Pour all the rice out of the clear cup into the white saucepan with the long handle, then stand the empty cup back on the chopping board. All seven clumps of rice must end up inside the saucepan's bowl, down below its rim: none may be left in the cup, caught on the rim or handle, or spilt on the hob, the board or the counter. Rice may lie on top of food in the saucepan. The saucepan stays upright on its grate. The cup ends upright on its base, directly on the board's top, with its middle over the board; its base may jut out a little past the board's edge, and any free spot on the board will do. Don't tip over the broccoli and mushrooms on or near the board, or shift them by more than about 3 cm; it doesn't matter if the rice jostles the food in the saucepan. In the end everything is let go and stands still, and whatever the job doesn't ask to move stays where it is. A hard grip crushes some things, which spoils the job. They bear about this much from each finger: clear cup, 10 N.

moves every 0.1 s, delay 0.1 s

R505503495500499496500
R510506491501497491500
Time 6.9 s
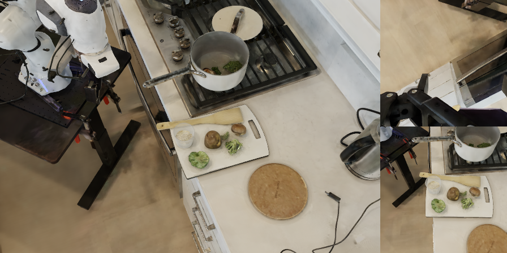C559 R434722412491600502516500599087e346634484

R518511483502495484500
R524516478503493479500
R527518476503492477500
R529519476502491476500
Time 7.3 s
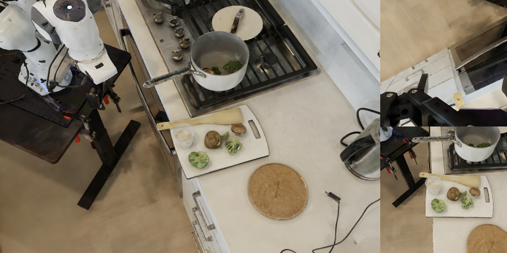C559 R439725406508600504511495599087e346634482

R530519477502491475500
R531519477502490475500
R531519477501491475500
R532519476501491475500
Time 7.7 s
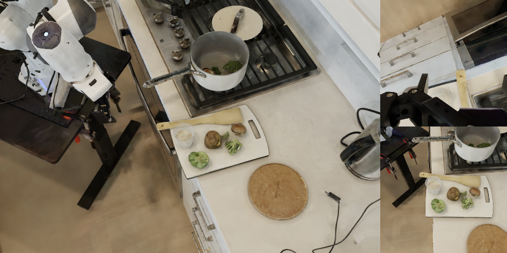C559 R447731400532594509500490600087e348634477

R532519476500491476500
R532519475500491476500
R533519474499492476500
R534519472499492477500
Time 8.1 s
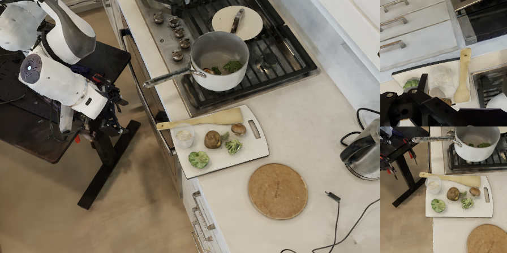C559 R456736395555582517489487599087e355634471

R535519470498492477500
R536519471498491478500
R537520472498490478500
R537521473498490478500
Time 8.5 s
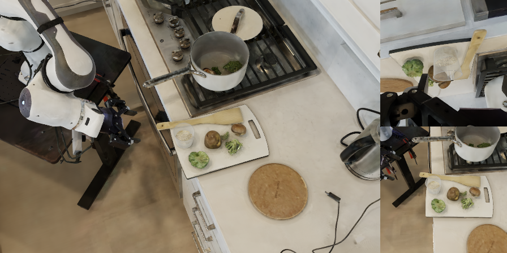C559 R465741390572565523480489597087e370636465

R528517478497493485500
R525518480497494486500
R524514485498494486500
R524511487499494485500
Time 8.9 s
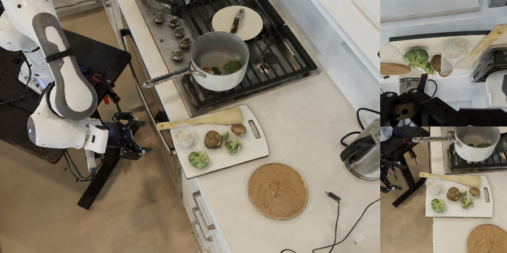C559 R472747387580553527472493596087e386642460

R518508489499495489500
R516508491499496491500
R515506493499496491500
R515503495499497491500
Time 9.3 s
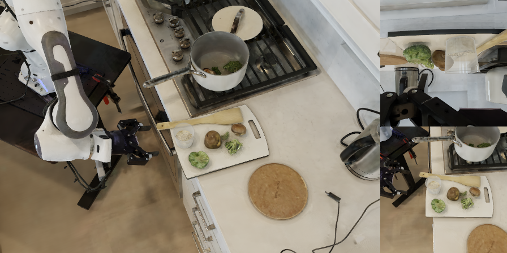C559 R476750386584545531468495595087e394646456

R514504495499497491500
R513504495499497492500
R512503496499497492500
R512503496499497492500
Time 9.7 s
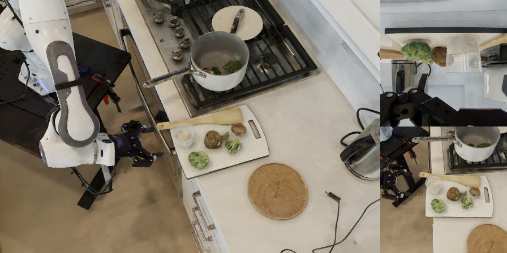C559 R479752386586539533465497594087e397650453

R510502495499498493500
R507500495499499495500
R505499495498499497500
R505496495498499497500
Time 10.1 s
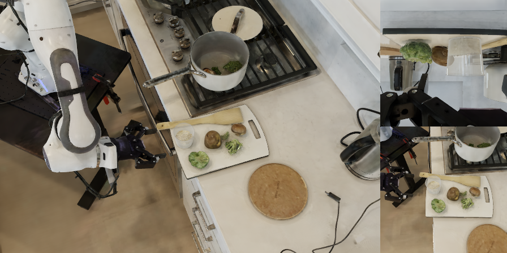C559 R481753386587536535464498593087e399652451

R505495496499500497500
R504496496499500497500
R503497497
R501499498
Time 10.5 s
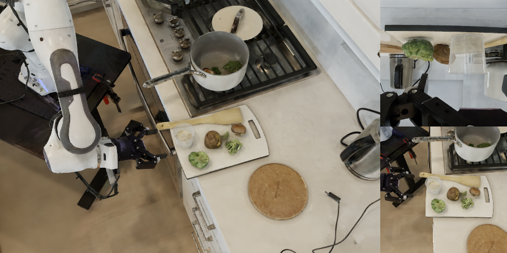C559 R482752385587535534464499593087e399652451

hold
hold
hold
hold
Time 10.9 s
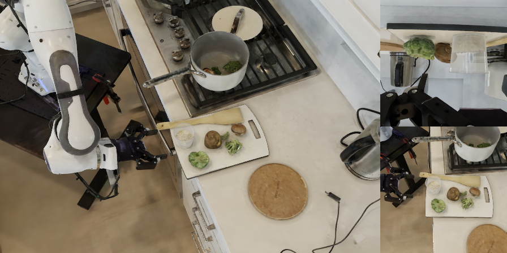C559 R482752385588534534464500593087e399652451

hold
R509505511
R518510522
R518511522
R522515523
R523516519
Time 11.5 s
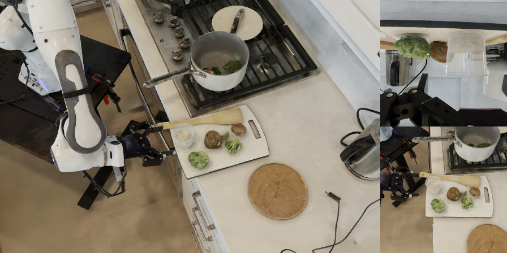C559 R487754390588532536462499593087e401653451

R522516517499502502500
R515513512498501503500
R513511508498501503500
R512509505498502503500
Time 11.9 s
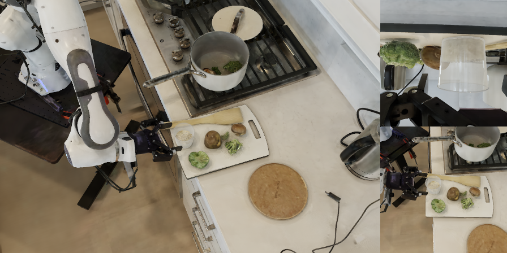C559 R493757395587532536462499592087e403654453

R512508503498502502500
R512508503498502502500
R511509503498501502500
R510509502498501503500
